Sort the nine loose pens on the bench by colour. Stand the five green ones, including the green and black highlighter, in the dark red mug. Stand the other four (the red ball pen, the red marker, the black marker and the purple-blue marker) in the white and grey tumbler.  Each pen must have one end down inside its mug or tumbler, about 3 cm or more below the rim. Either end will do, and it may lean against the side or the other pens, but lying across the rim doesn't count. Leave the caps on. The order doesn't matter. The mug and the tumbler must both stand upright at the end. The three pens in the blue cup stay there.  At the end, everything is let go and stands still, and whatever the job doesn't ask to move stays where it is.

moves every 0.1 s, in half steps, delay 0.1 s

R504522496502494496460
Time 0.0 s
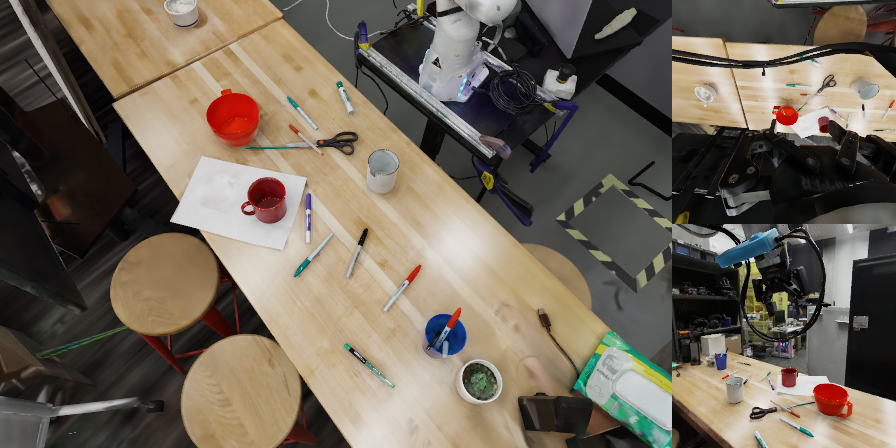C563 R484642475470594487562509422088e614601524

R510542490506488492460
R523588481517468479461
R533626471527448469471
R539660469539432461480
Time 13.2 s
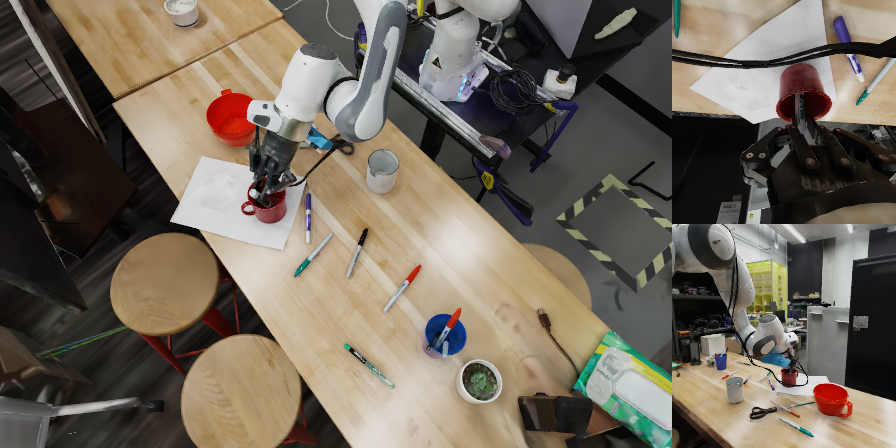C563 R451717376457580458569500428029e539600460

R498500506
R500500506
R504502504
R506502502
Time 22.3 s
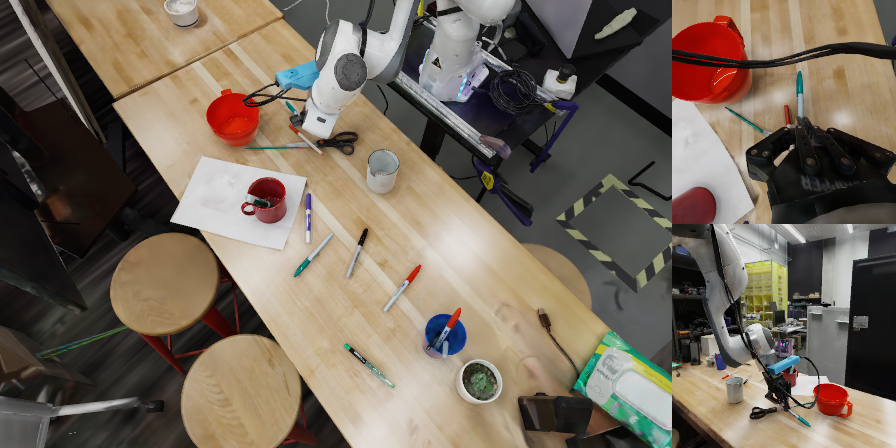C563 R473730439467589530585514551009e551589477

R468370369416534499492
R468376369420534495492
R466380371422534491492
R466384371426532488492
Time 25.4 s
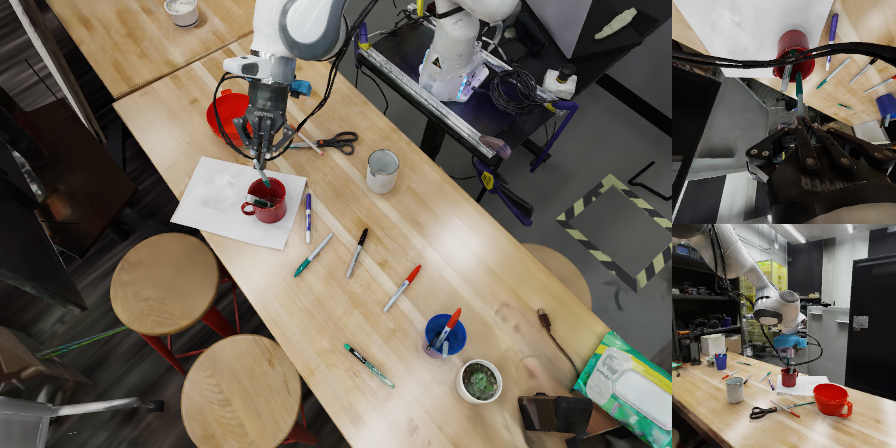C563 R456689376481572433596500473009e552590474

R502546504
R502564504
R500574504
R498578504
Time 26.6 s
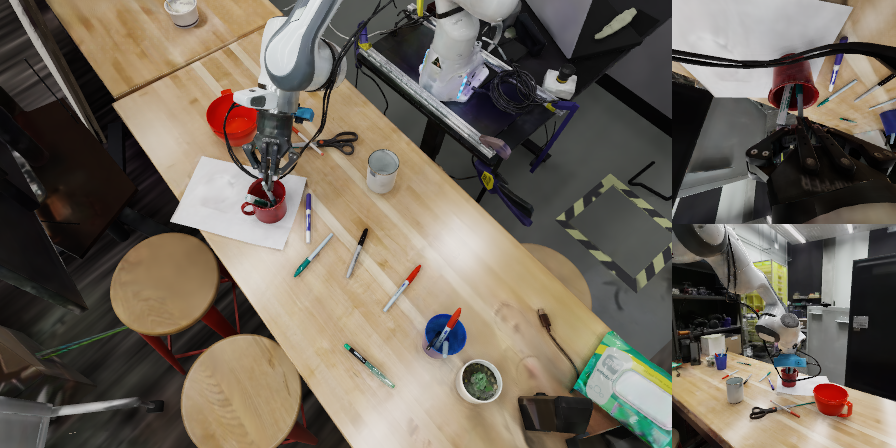C563 R457710376483571432596498474009e543595466

R496500504502504504519
R496502504502504504518
R496502506502504502509
R498502506
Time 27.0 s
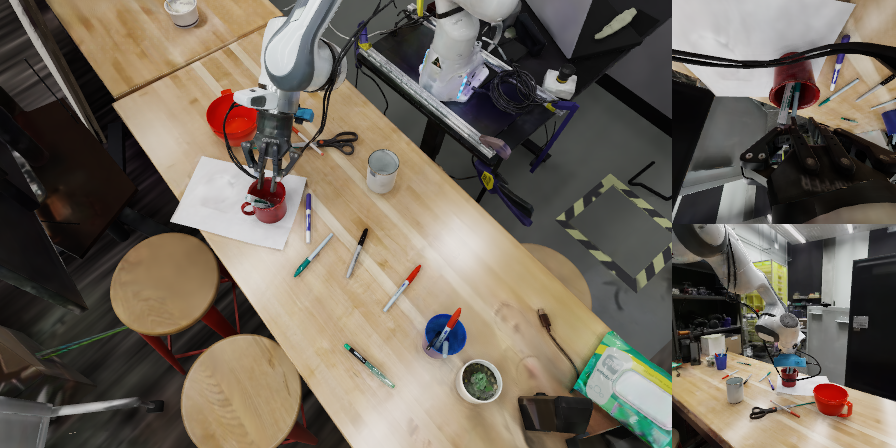C563 R457710376482571432596499473027e543595466

R498502506
R498502506
R500502504
hold
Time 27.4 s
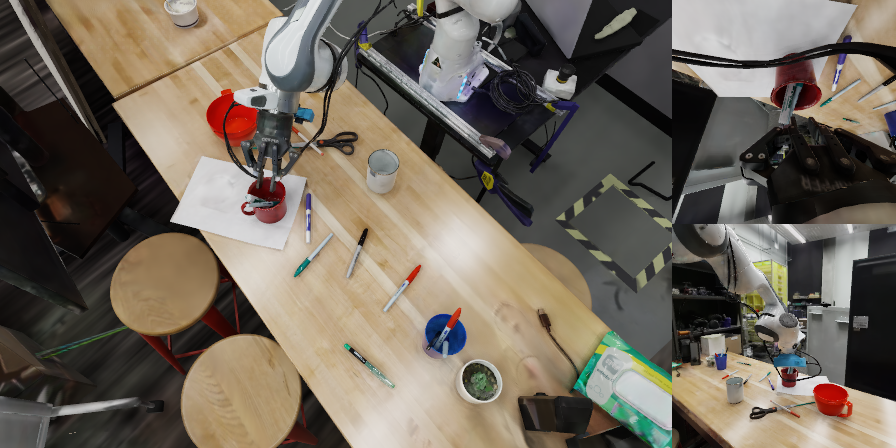C563 R456710376480571433596500472028e543595467

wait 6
R506492506502498500500
R508486512504498498500
R513482522512492496500
R521478533518488495500
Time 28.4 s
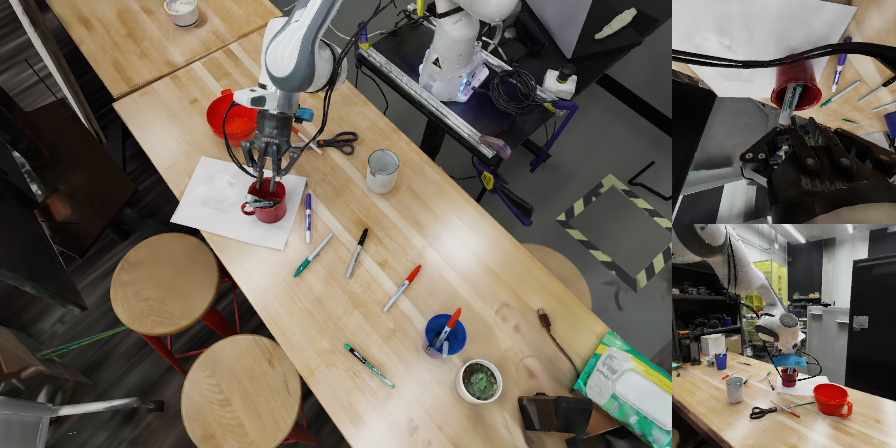C563 R456710376481572433596500473028e543595467

R533480545528480491509
R544486555536474489509
R556500568548466488507
R561512578554462490500
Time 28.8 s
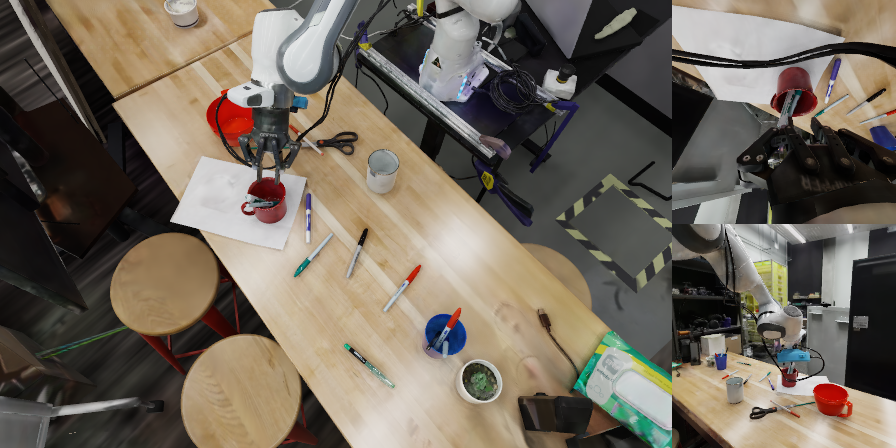C563 R457710380488580442598502482037e544594468

R569524590564456494500
R571534600570452496500
R573536606572450502500
R570534608574450508500
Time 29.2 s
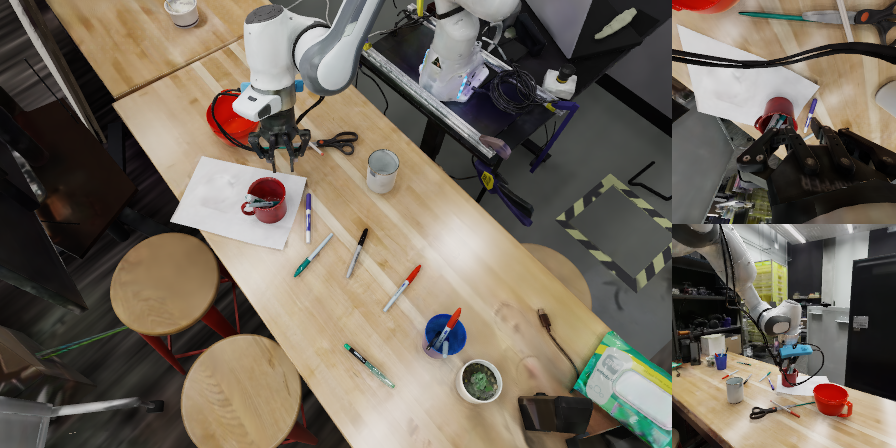C563 R465714391500595468600502507037e546592470

R567530606574450516500
R565524604571448522500
R559522596569450528500
R555518592567450532500
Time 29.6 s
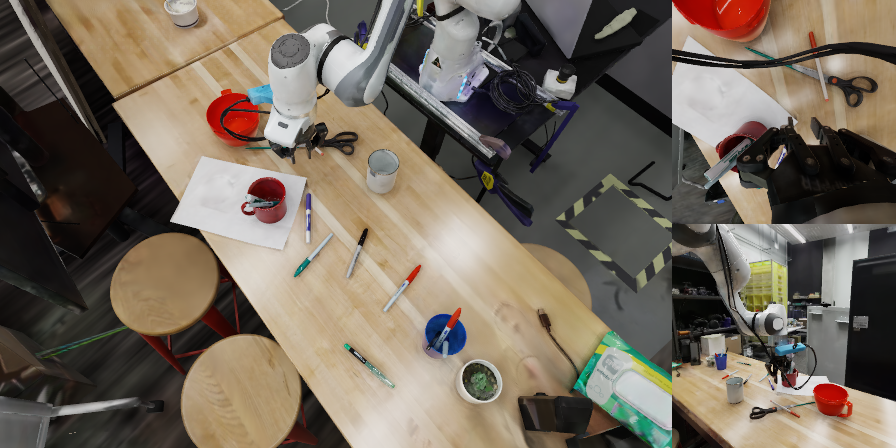C563 R475722407495599509591501540037e549592468

R543518579557458534500
R534520569549464534500
R518516557533478525500
R506516546521488519500
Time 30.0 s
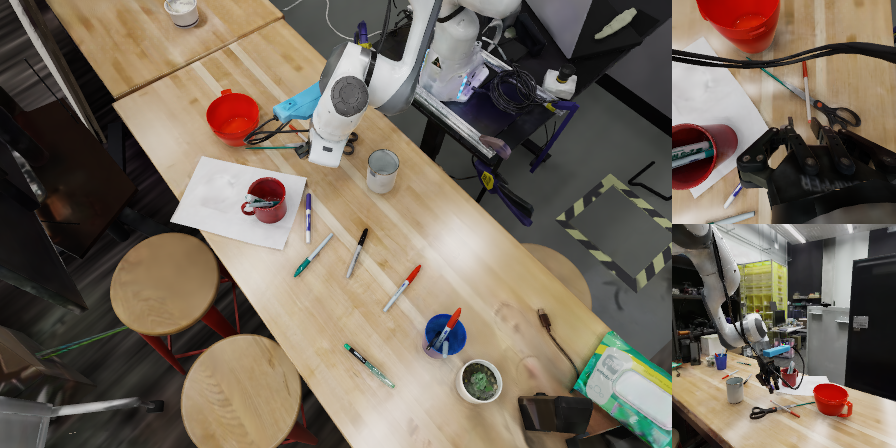C563 R482728416475591533578500562037e552592466

R497506534512496510500
R491498524508502508500
R489494516506504506500
R492494512504504506500
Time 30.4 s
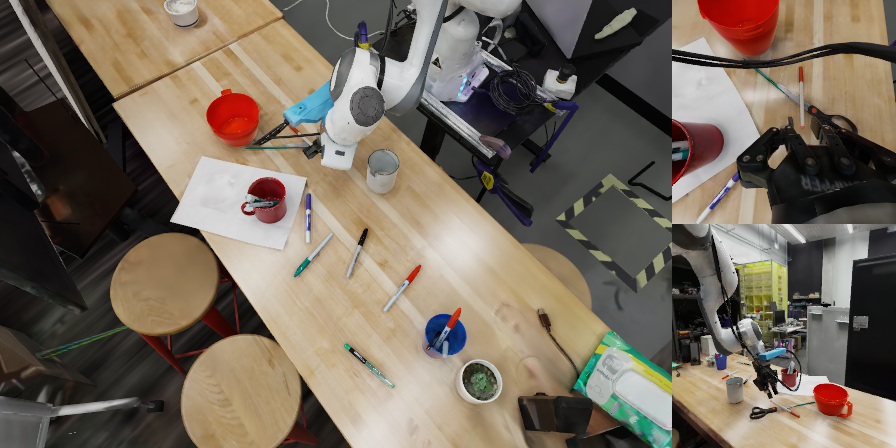C563 R483730419469588536575499566037e552592466

R492494512504504506500
R492494512504504506500
R494494510504504506500
R498496506
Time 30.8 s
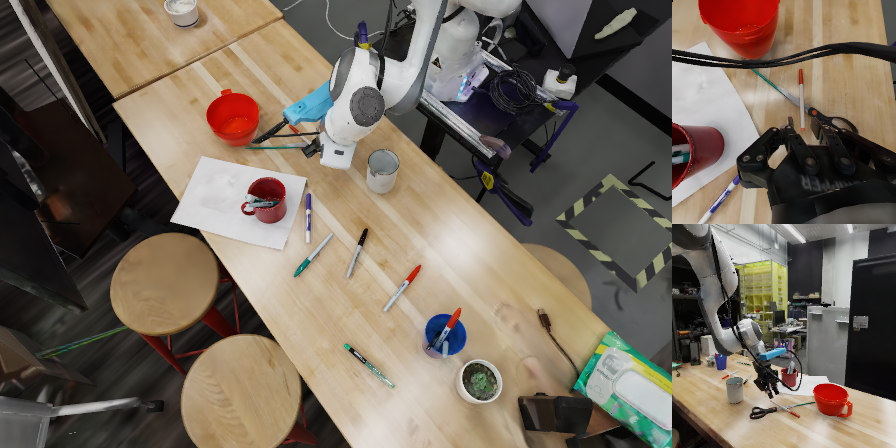C563 R482729420468587537576500565037e553592466

R500496502
hold
hold
hold
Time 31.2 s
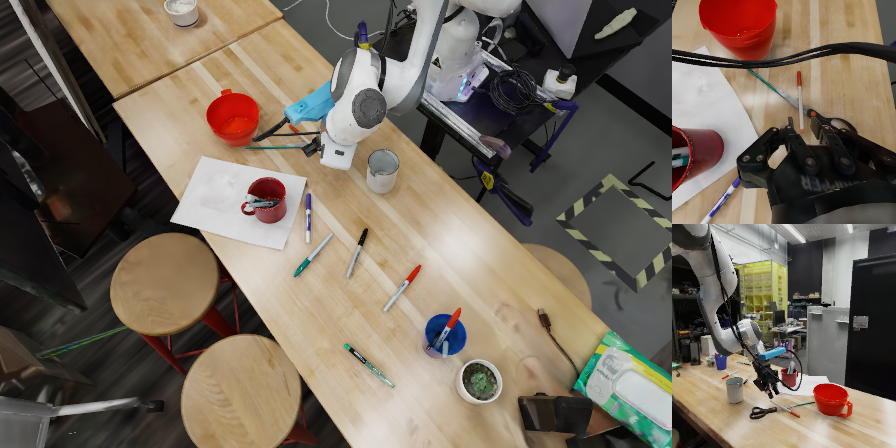C563 R482729421467586538576500564037e553592466

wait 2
R500502506500498500491
R504504514500498500491
R503516520500500498493
R503526524
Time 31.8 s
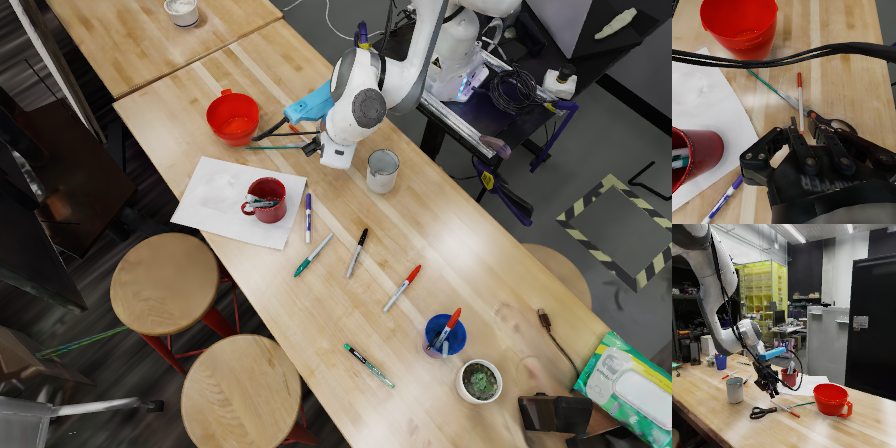C563 R482729421467586539576500565028e553592466

R503534518
R502540510
R502540504
R502536500
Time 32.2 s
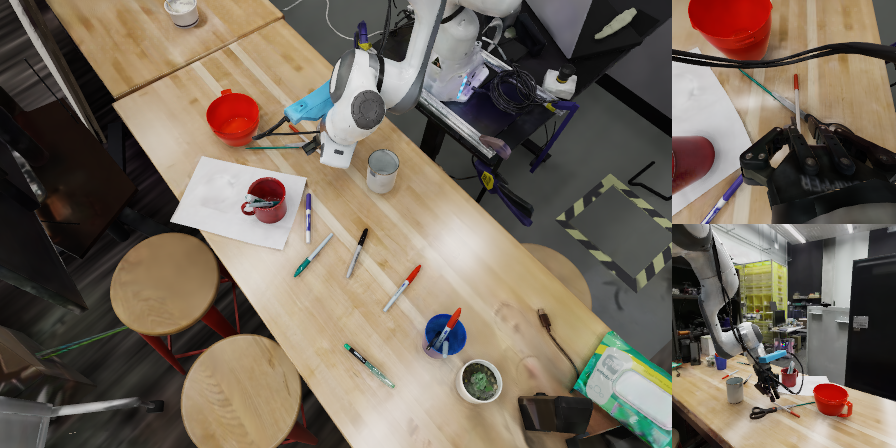C563 R482732424467585540577499564028e552592465

R502528498
R500522496494498500500
R500516496494498500500
R500514496494498498500
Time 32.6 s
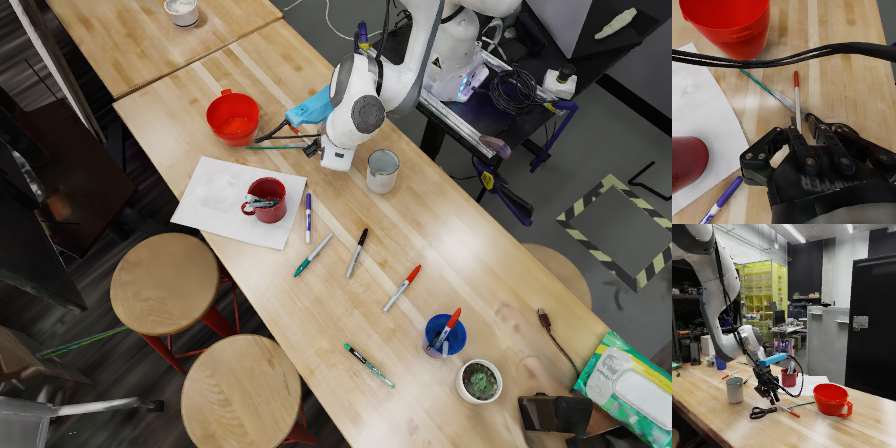C563 R482735424467585540576499564028e551593463

R502512498494500498500
R502512498494500498500
R502510500496500498473
R502508502498500498473
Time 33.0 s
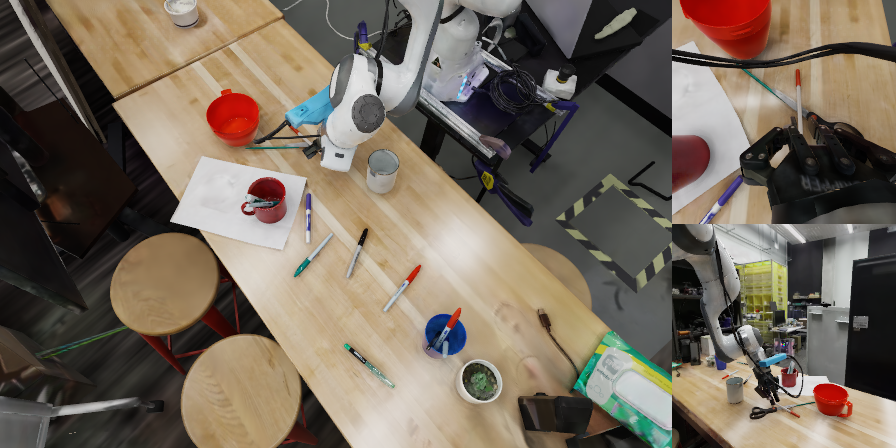C563 R482735424467586539576500565026e551593463

R502504500498500498477
R502502500500500500486
R502500498500500500494
R502500498500500500494
